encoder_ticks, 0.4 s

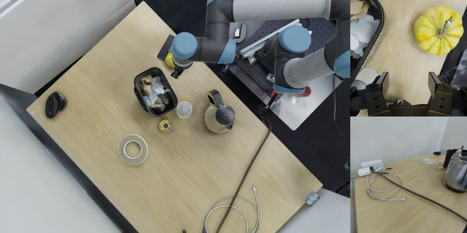R joints -229 -95 116 -111 -90 25, 379 -237 227, 0 0 -100, -97 -26 0, 51. Camera 598 -60 1476, -5 -5 -100, -70 71 0
-563,963,3373,785,1026,2337,51

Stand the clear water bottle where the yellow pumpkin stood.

-359,1025,3297,797,1026,2504,59
